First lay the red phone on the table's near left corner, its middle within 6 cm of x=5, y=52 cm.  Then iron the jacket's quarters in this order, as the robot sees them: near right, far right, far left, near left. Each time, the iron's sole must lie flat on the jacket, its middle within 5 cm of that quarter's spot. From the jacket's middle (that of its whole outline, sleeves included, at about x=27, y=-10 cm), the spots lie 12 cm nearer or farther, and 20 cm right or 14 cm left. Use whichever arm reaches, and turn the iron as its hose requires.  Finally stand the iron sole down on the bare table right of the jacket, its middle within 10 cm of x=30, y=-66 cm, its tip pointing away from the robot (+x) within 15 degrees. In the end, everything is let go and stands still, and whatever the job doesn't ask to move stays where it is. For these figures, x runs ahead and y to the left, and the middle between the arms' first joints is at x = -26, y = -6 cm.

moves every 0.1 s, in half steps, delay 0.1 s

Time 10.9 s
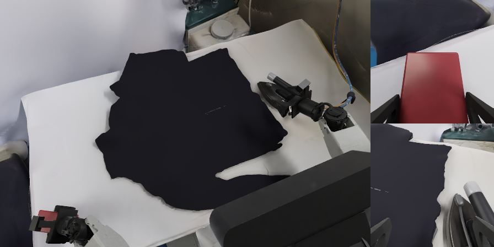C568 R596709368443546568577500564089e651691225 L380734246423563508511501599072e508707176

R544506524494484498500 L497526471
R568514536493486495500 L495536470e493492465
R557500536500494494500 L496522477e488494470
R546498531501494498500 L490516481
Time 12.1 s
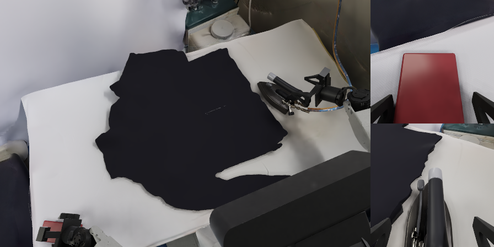C568 R616711378436550558567499574089e664682239 L380746240422562509510499599088e506704167

L500488496
L499478497
L499454497
L496436499
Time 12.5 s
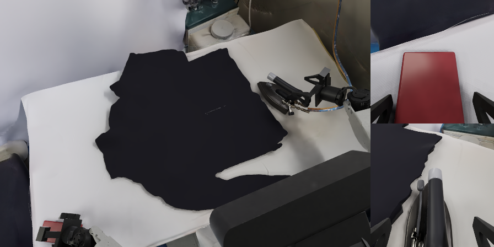C568 R616711378436550558567499574089e664682239 L380745240423563508511500599089e506704166

L497442501
L497454501
L500462500
L499464497
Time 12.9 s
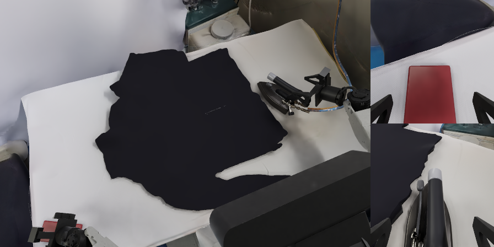C568 R616711378436550558567499574089e664682239 L380735240422562509511500599089e506704166

L500466500
L500474500
L500478500
L498486499
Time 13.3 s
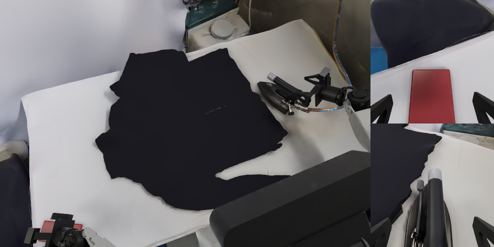C568 R616711378436550558567499574089e664682239 L380731240422562508511500599089e506704166

L499484497
L499482497
L498478499
L500482500e508502512
